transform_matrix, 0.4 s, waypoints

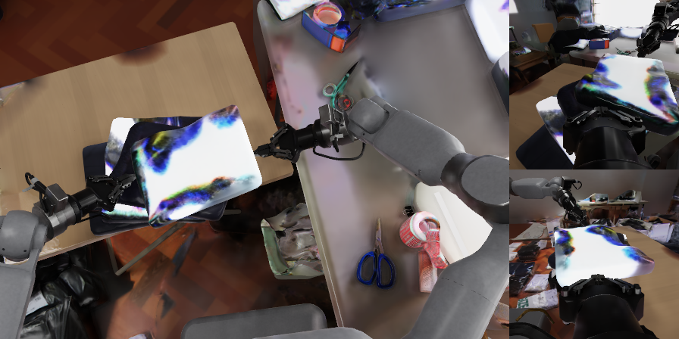R 540 -39 124, 0 89 -45, 100 0 1, 0. L 522 237 123, 52 -68 -51, -80 -60 -1, 0. Camera 114 6 1187, 34 -4 -94, -12 -99 0
right matrix: -0.007 1.000 0.002 0.540 0.448 0.001 0.894 -0.039 0.894 0.007 -0.448 0.124; gripper: 0.000
left matrix: 0.305 -0.799 0.518 0.522 -0.413 -0.601 -0.684 0.237 0.858 -0.006 -0.513 0.123; gripper: 0.000

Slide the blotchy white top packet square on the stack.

right matrix: 0.041 0.995 0.092 0.501 0.437 -0.101 0.894 -0.003 0.899 0.004 -0.439 0.127
left matrix: 0.250 -0.867 0.431 0.565 -0.436 -0.499 -0.749 0.250 0.864 -0.001 -0.503 0.124
